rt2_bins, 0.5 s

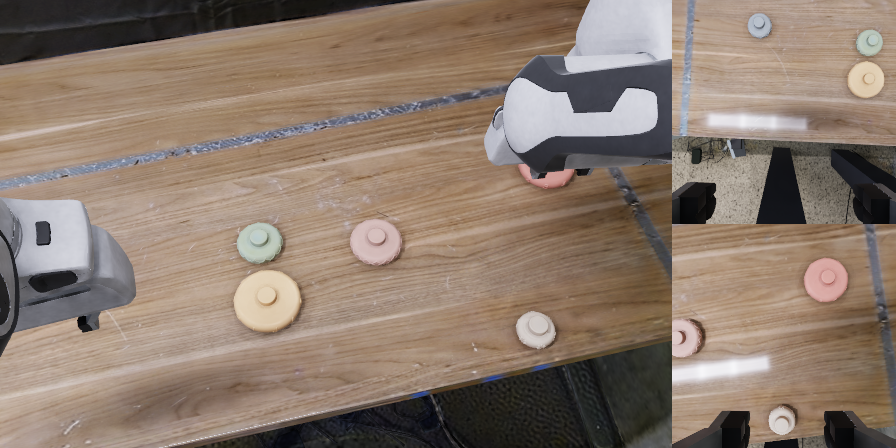R 448 -323 225, 3 1 -100, -14 -99 -1, 41. L 331 257 312, 0 -2 -100, 3 -100 2, 78. Camera 18 57 888, 53 -13 -84, -24 -97 0

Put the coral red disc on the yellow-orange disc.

0 201 78 58 128 130 110 117 128 128 128 128 128 128 0
